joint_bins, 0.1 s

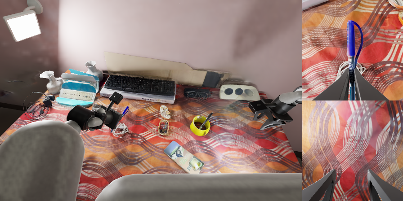R joints -37 81 -51 -94 0 -9 -60, 421 -390 166, -2 21 -98, 100 8 0, 45. L joints 11 49 -4 -128 25 52 -18, 490 205 111, 53 -34 -78, -55 -84 0, 7. Torso joints 691. Base. Camera 66 58 673, 69 0 -72, 0 -100 0

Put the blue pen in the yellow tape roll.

128 128 128 128 128 128 128 125 128 121 117 125 123 128 134 8 128 128 128 128
